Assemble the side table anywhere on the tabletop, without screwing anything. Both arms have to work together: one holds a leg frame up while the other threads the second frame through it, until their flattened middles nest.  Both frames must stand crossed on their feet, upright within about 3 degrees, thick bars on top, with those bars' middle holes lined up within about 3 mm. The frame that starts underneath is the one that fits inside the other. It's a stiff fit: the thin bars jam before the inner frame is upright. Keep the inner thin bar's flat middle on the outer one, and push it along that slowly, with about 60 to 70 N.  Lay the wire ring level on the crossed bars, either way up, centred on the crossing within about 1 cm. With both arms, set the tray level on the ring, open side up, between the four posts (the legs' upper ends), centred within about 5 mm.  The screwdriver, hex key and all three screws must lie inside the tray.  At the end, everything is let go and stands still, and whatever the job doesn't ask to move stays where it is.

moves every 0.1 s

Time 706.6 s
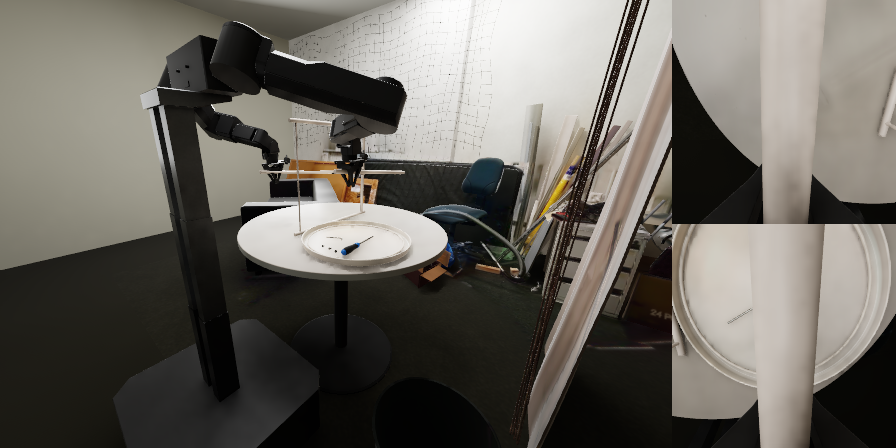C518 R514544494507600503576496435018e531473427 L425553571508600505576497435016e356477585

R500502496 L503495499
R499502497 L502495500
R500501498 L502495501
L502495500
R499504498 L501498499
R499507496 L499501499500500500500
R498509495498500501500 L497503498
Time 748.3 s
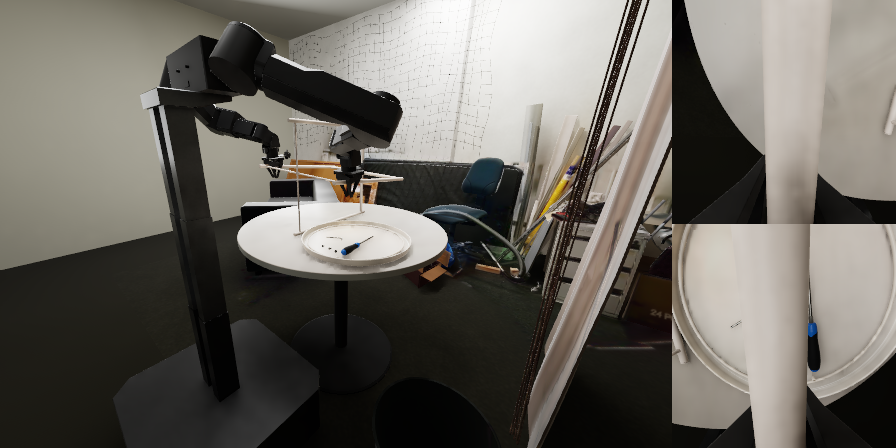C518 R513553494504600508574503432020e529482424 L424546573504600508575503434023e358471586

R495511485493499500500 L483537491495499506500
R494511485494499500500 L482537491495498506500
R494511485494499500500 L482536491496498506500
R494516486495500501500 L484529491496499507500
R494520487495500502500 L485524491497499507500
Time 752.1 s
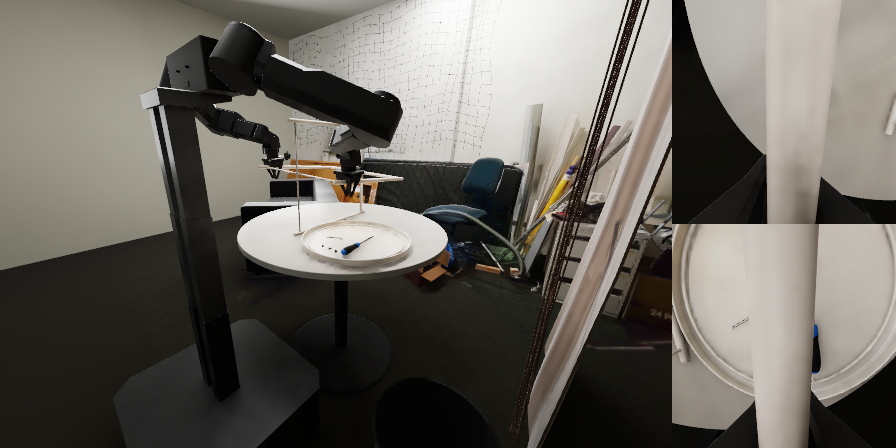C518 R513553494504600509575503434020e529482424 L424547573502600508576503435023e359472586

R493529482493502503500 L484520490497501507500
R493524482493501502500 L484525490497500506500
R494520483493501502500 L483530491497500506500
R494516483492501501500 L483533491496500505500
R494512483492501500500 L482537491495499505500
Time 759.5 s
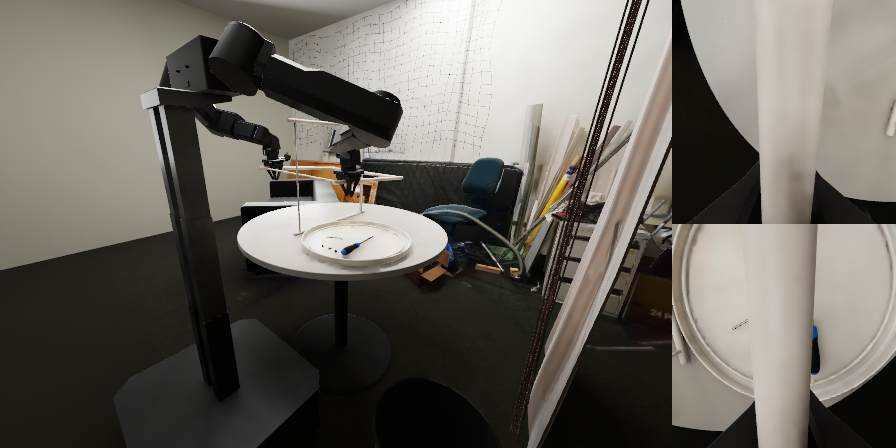C518 R513553495505599509575503434020e529482424 L424548573502600508576503435023e359473586

R492537481493502504500 L484514492499501507500
R492531481493502503500 L483520491497501507500
R492526481492501502500 L483525492497500506500
R492521482492501502500 L483530492497499505500
R493517482492501501500 L482534492496499505500
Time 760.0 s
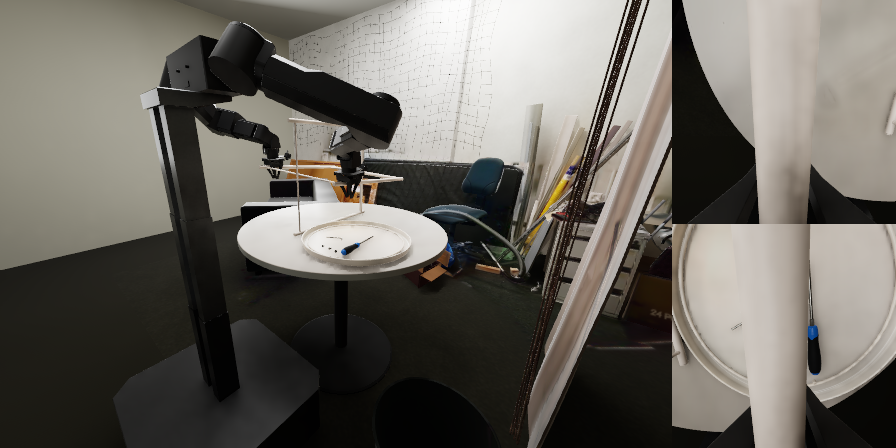C518 R513554495504600509574503433020e529482424 L424547573504600509575503434023e359472586

R493514482492500501500 L481537491495499506500
R494512481492499500500 L481539491495498506500
R494512482492499500500 L481539491495498506500
R493514482493500501500 L481538491495498507500
R493519483494500502500 L481532491496498508500
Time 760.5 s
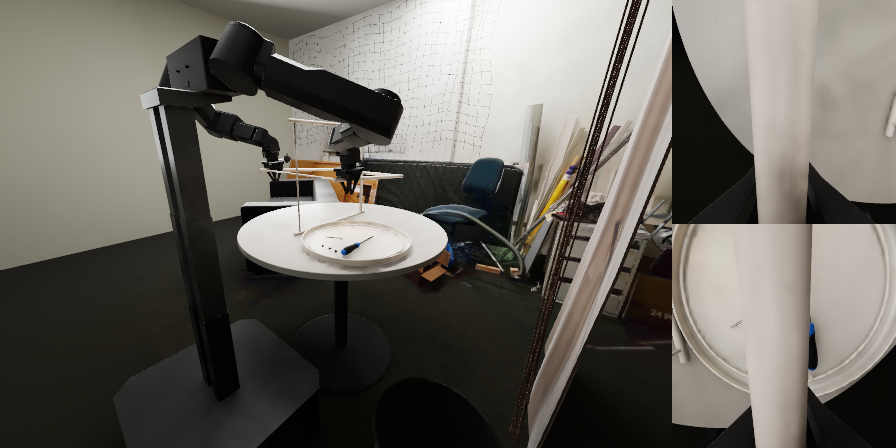C518 R513551495505600507574501433020e530480426 L424551573506600507575500434023e357474585

R493524482494500502500 L481526491497498508500
R493529482494500503500 L482522491497499508500
R492533482494500503500 L482518491498499508500
R493537480494502503500 L483514492498499508500
R492539481494502504500 L483512491498500508500
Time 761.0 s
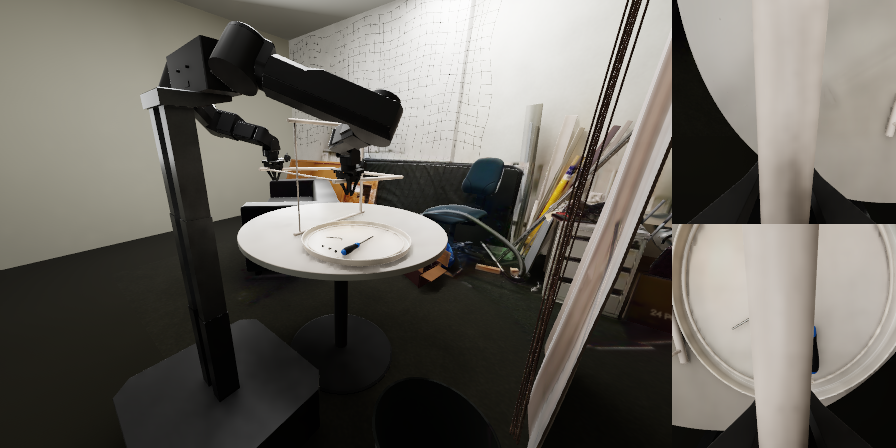C518 R513553495505599509575502434020e530481425 L424549573503600507576502435023e358473586

R492538481494502504500 L484513492499500508500
R492536481493502504500 L484514491499500508500
R492531480493502503500 L483520491498500507500
R492526481492502502500 L483525492497500505500
R492521481492501502500 L483530491496500505500
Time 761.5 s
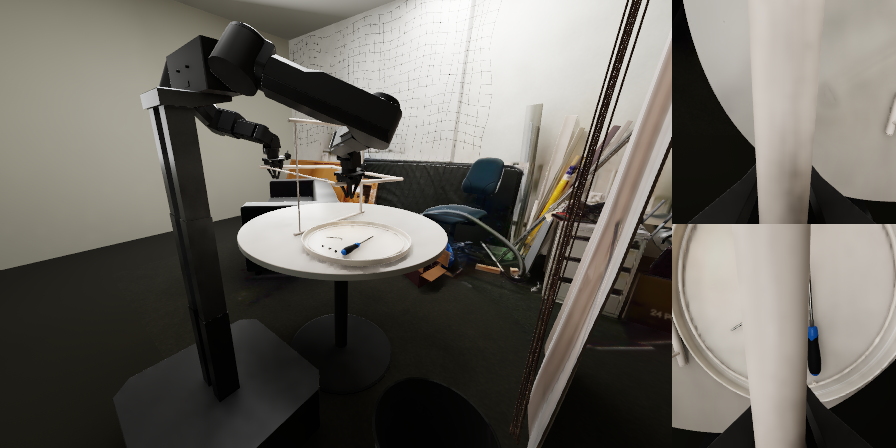C518 R513555495504600509574503433020e529482424 L424547573503600508575503434023e360472586

R492517482492500501500 L482534491496499505500
R493514482492500501500 L481537491495499506500
R493512482492499501500 L480540491495498507500
R494512482493499500500 L480539491495498507500
R494513482493500500500 L481538491495498506500
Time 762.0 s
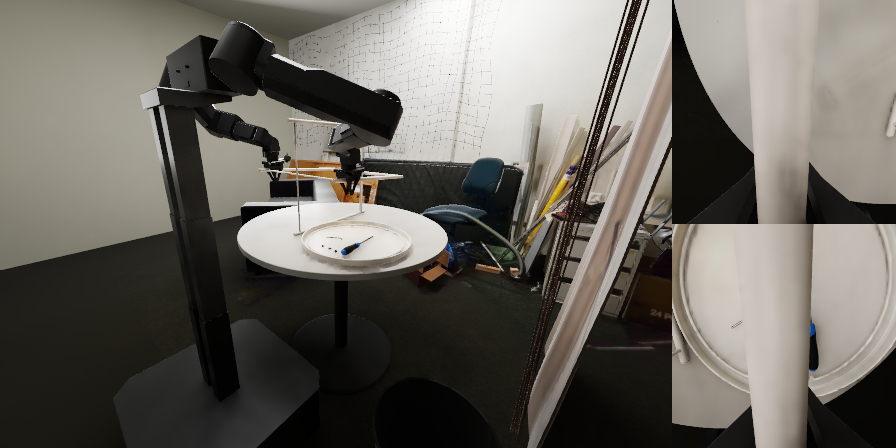C518 R513551495505600507574501433020e530481425 L424551573505600507575501434023e358474585

R493519483494500501500 L482530491496498507500
R493523484494499502500 L483524492497498507500
R493524484494500502500 L484521492497499507500
R494525484495500502500 L485518492498500507500
R495525485495500502500 L487515493498500506500
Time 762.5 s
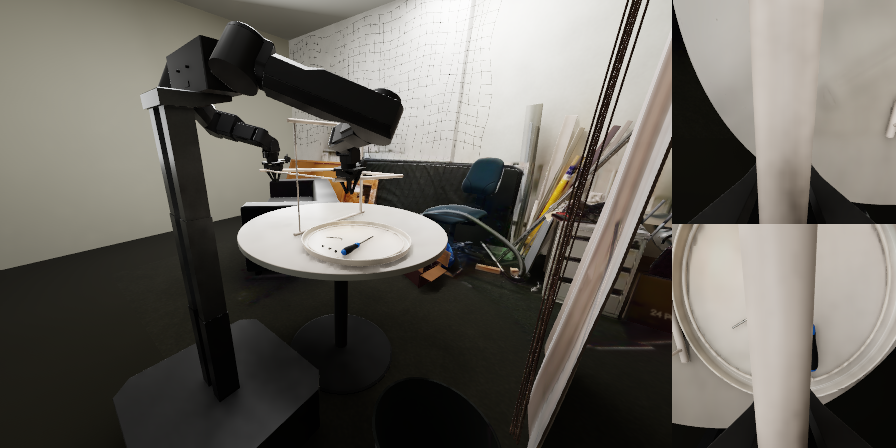C518 R513551495505600508575501434020e530480425 L424551573505600507575501434023e358475585

R495526485495501502500 L488513493498500506500
R495525486495501502500 L488512494499500505500
R494524486495501502500 L488513494499500505500
R494522486495501502500 L487515493498500505500
R494522486495501503500 L488516494498500505500
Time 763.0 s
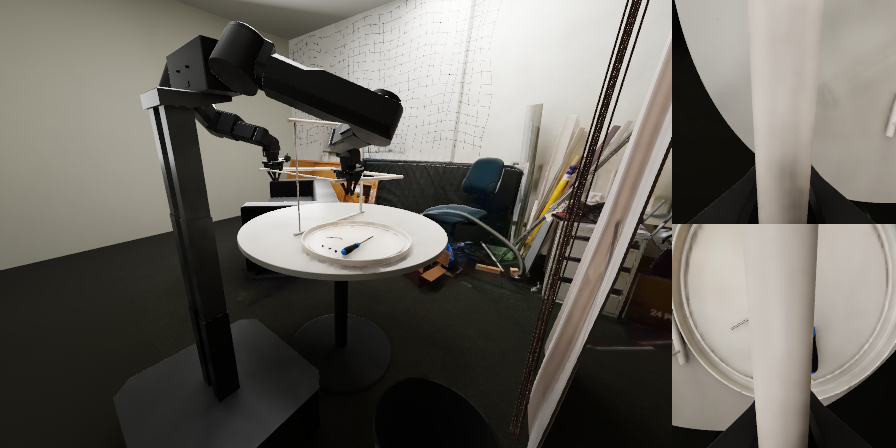C518 R513552495506599509575501434020e530481425 L424550573504600507575502434023e358474586

R494522486495501503500 L488516494498500505500
R494522486495501502500 L488516494498500505500
R494521486495501502500 L487516494499500505500
R494521486495501502500 L488516494499500505500
R494521486495501502500 L487516493498500505500
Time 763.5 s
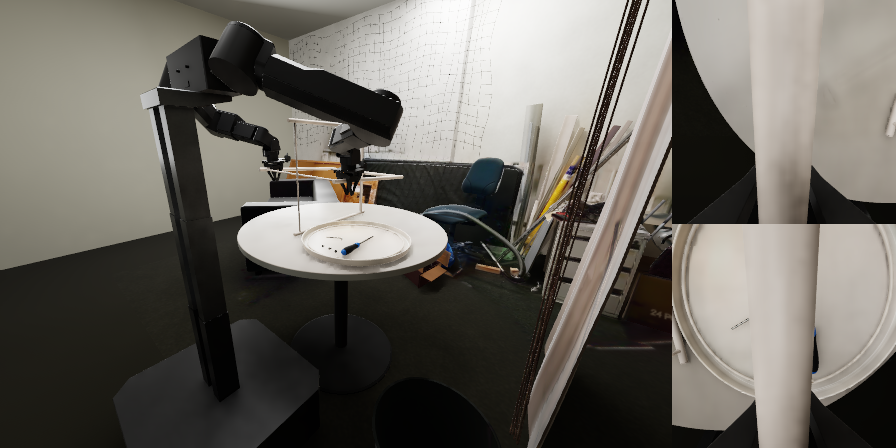C518 R513552495505599509575502434020e530481425 L424550573504600507575502434023e358474586

R494521483493502502500 L485524492497500506500
R493521480492502502500 L482531491496499506500
R493518481492501502500 L481535491496499506500
R493514481492500501500 L481538491496498506500
R493519482493500501500 L480534492496498507500
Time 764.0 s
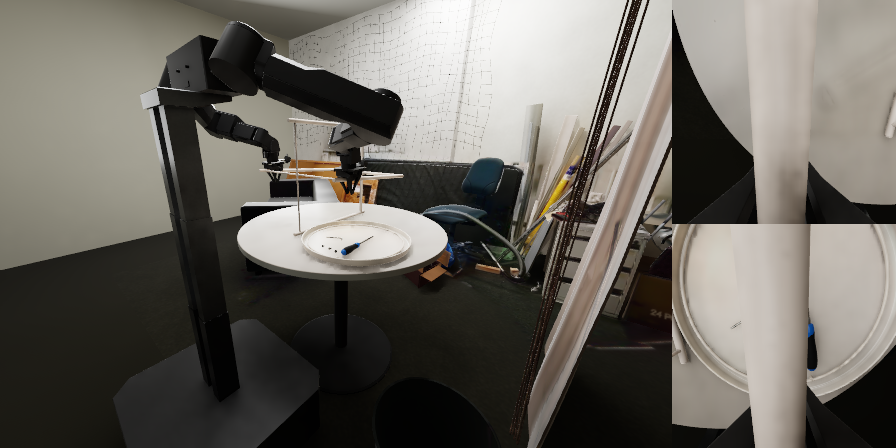C518 R513551495506600507574501433020e530480425 L424552573506600507575500434023e358475585

R492525482493500502500 L480528492496498508500
R492531481494500503500 L480521492497499509500
R492536480494501503500 L481517492498499509500
R492539480494502504500 L482513493499499508500
R491541479493502505500 L483512492499500508500
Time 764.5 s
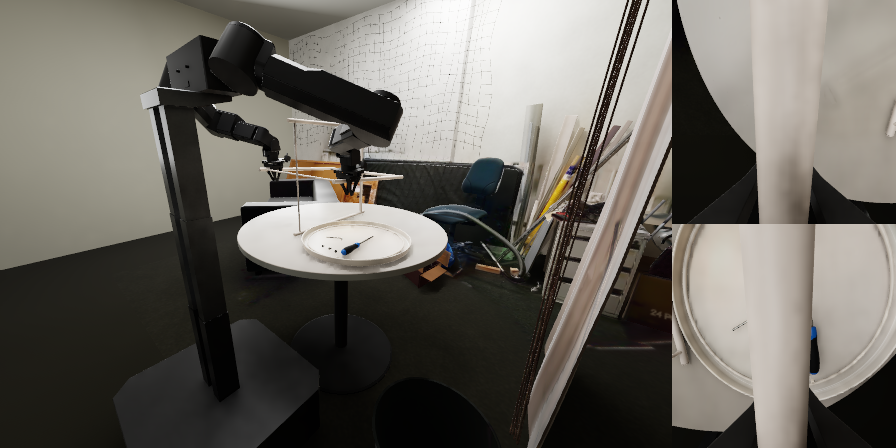C518 R513553495505599510575503434020e529481425 L424550573503600507576502435023e359474586

R492540479493502504500 L483513491498500508500
R492539479493502504500 L483514491498500508500
R491533480492501503500 L483520492498500507500
R491527480492501503500 L483525492498500506500
R491522481492501502500 L481531492497500505500
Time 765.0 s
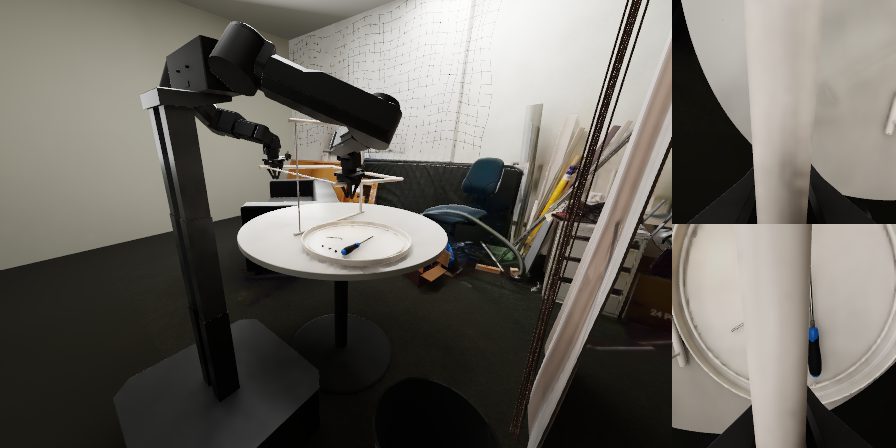C518 R513555495504599510574504433020e529483424 L425547572503600508575503434024e360472586

R492518481491501501500 L481535492496499505500
R492514481491500501500 L480539492495498506500
R493512480491499500500 L480541491495498507500
R494512481492499500500 L480541491495498506500
R493514481492499501500 L480539491495498506500
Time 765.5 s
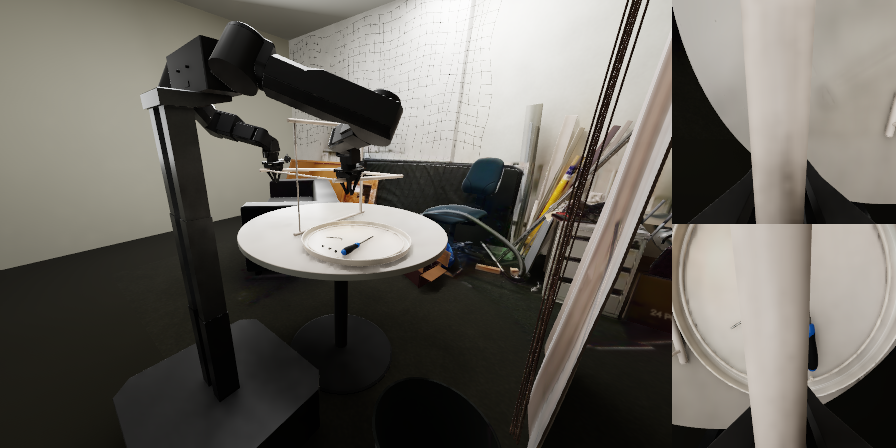C518 R513551495505600507574501433020e530481426 L424551573506600507575500434023e358475585

R492521481493500502500 L480532491496498508500
R493526481494500502500 L480526491497498509500
R492531481494500503500 L481521491498499509500
R492536480494501503500 L482517491498500509500
R492539479494502504500 L482513491498500508500
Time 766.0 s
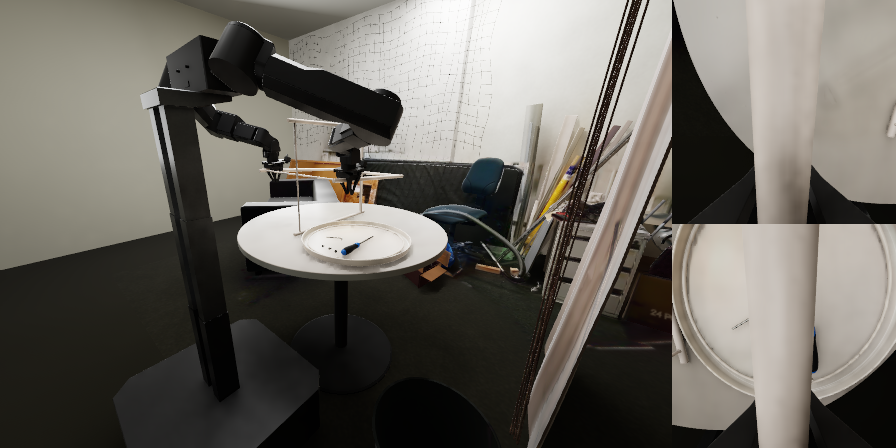C518 R513552495505599509575502434020e530481425 L424551573503600507576502435023e359474586

R492541479494502504500 L482512492499500508500
R492540479493502504500 L483513491499500508500
R491539479493502504500 L483514491498500508500
R491533479492502503500 L483520491498500506500
R491528480492501503500 L482525493497500506500
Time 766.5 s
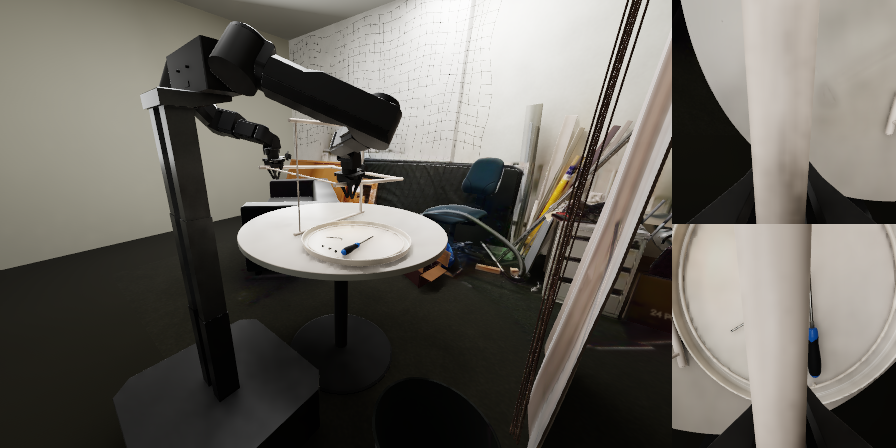C518 R513555495504599510574503433020e529483424 L425548572503600508575504434024e360472586

R491522481492501502500 L481531492496499506500
R491518481491500502500 L480535493496499506500
R492514482491500501500 L479539493496498506500
R493512481492500500500 L478541492495497506500
R493513481492499500500 L479540491495498506500
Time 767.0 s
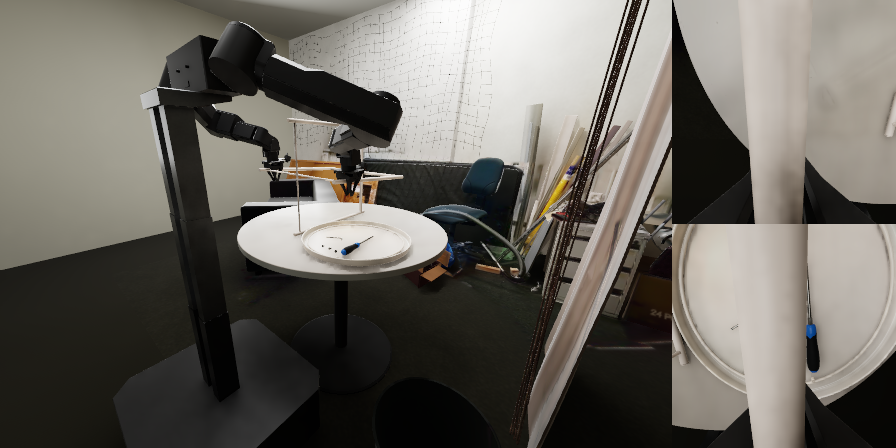C518 R513552495505600508574501432020e529481425 L424551573506600507575501434023e358474586

R492514481492499501500 L479539491495498507500
R492520481493500502500 L480533491496498508500
R493526481494500502500 L480527491497498509500
R492531481494500503500 L481521491497498509500
R492536480494501503500 L481517491498499509500
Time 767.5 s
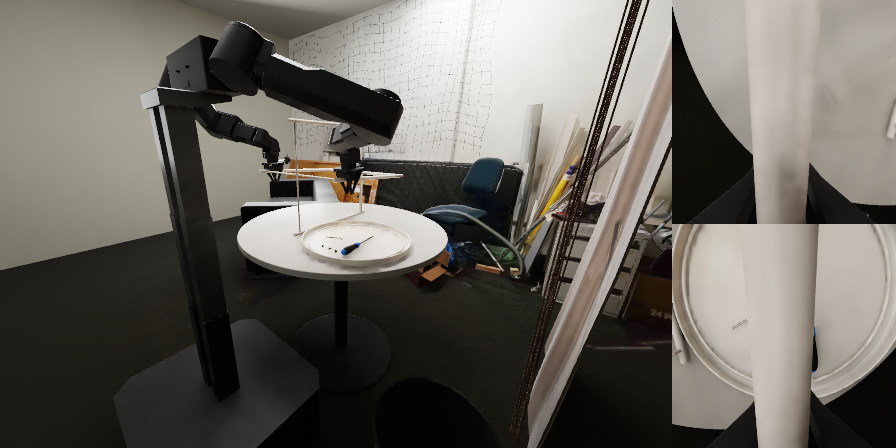C518 R513551495506599508575501434020e530481425 L424552573504600507576501434023e358475585

R492539479494502504500 L482514492498500508500
R491541479493502505500 L482512491498500508500
R491540479493502504500 L483513491499500508500
R491539480493502504500 L483514492499500508500
R491533480493501503500 L482520492498500507500
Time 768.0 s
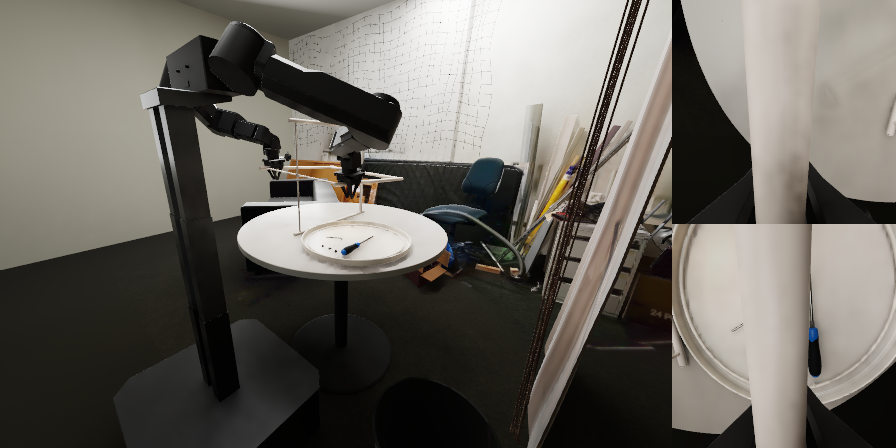C518 R513555495504599510574504433020e529483424 L425548572502600508575504434024e360473586

R490528480492501503500 L482525493497500506500
R491523480491501502500 L480530492496499506500
R491518481491500501500 L479534493496498505500
R492514481491499501500 L479538493495498505500
R493512481492499500500 L479541491495498506500
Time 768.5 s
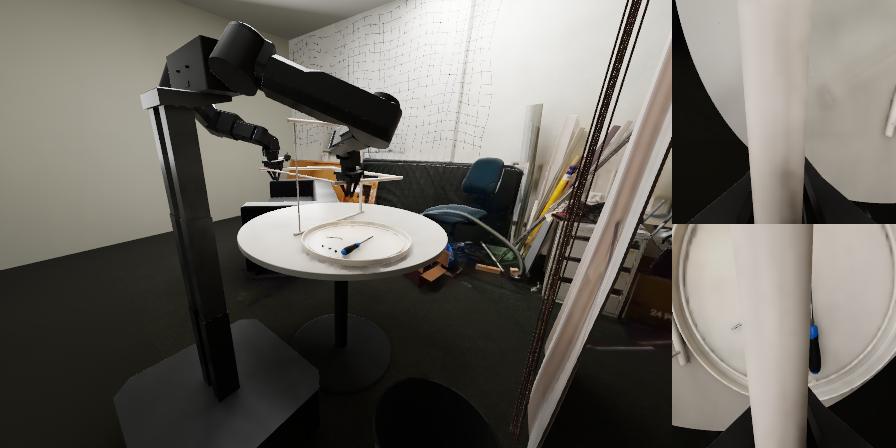C518 R513553495504600508574502433020e529482425 L424550573505600508575501434024e358474586

R494512482493500500500 L481538491495498507500
R494513482493500501500 L482535491495498507500
R494514483493500501500 L484532491496498506500
R495515484494500501500 L485527491497499506500
R495516486495499501500 L486523492497499506500
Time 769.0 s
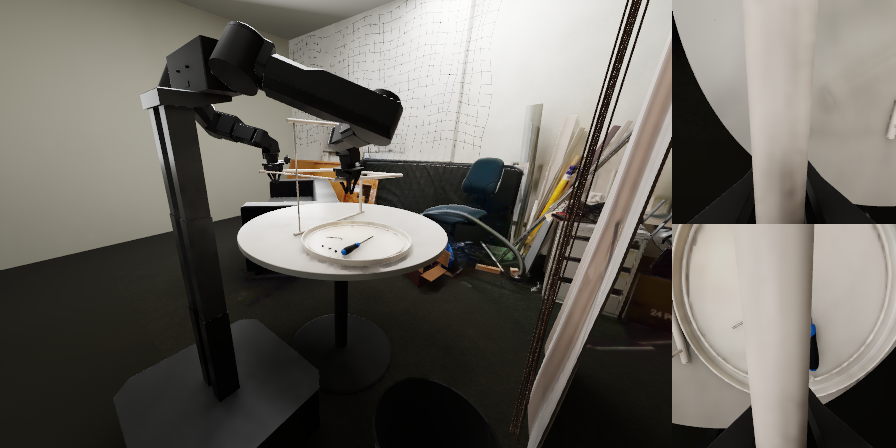C518 R512551495505600507574501433020e530480426 L424552573506600507575500434024e357475585

R495517487496499501500 L488520492497499505500
R495517486495500501500 L488519492497500505500
R495517486495500501500 L488519492497500505500
R495517486495500501500 L488519492497500505500
R495517486495500501500 L488519492498499505500
R495517486495500501500 L488519492498499505500
R495517486495500501500 L488519492497500505500
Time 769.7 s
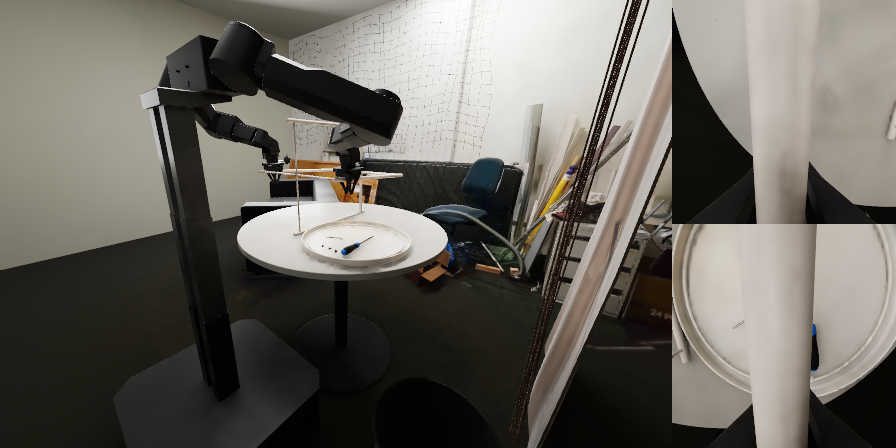C518 R512551495505600508574501433020e530480426 L424552573506600507575500434024e357475585

R495517486495500501500 L488519492497500505500
R495517486495500501500 L488519492497500505500
R495517486495500501500 L488519492497500505500
R495521485495500502500 L487518492498500506500
R494525484495500502500 L486517492498499507500
R494531482494501502500 L485516491498500508500
R493537479494501503500 L483515491498500508500
